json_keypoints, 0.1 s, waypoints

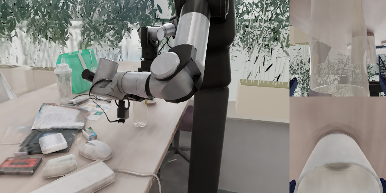R 267 -165 92, 0 0 -100, -100 0 0, 103. L 226 105 125, -15 -84 -53, 98 -17 0, 103. Camera -87 1016 450, 29 -90 -31, -95 -31 0
{"right": {"points": [267.7, -165.4, 211.6, 328.9, -165.4, 91.3, 205.5, -165.4, 91.8]}, "left": {"points": [243.9, 204.8, 188.8, 286.7, 93.8, 125.1, 165.2, 115.2, 125.7]}}

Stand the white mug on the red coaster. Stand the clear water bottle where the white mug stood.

{"right": {"points": [267.4, -165.8, 211.8, 308.3, -165.4, 91.5, 225.1, -165.8, 92.0]}, "left": {"points": [244.6, 204.2, 188.9, 267.3, 96.9, 125.1, 185.7, 111.4, 125.5]}}
